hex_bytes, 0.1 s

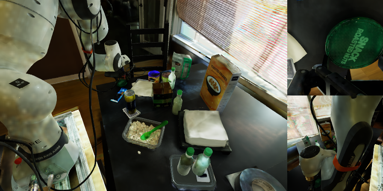R -174 617 896, 6 96 27, -98 0 21, 84. Camera 629, -1 65 76, 100 1 0

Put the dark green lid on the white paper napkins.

80380580C80A80081B000
